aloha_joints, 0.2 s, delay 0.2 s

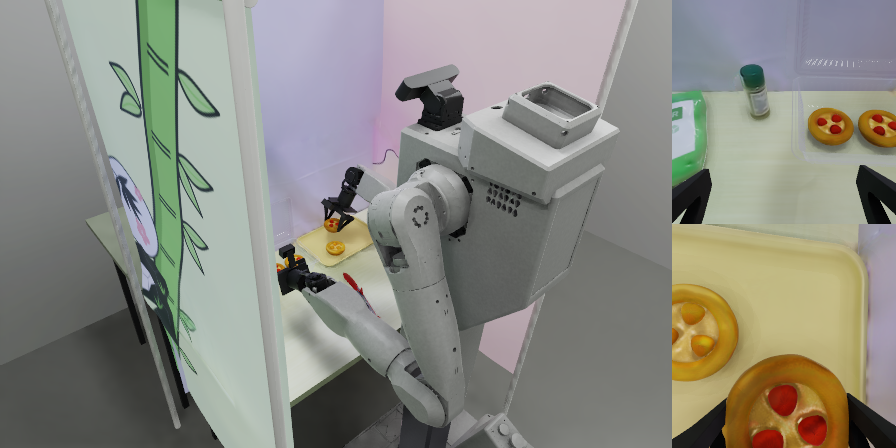R joints -21 -8 8 79 55 -3 88, 639 -132 72, 12 44 -89, 99 4 15, 66. L joints -30 3 2 -125 3 26 0, 455 241 150, 93 0 -36, -1 -100 -1, 89. Camera -568 875 1149, 63 -53 -56, -65 -76 0
[-0.521, 0.058, 0.038, -2.183, 0.054, 0.457, 0.003, 0.99, -0.364, -0.138, 0.138, 1.375, 0.959, -0.052, 1.531, 0.73]

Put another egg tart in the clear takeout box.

[-0.521, 0.058, 0.038, -2.183, 0.054, 0.457, 0.003, 0.99, -0.311, -0.076, 0.222, 1.525, 1.012, -0.213, 1.459, 0.66]
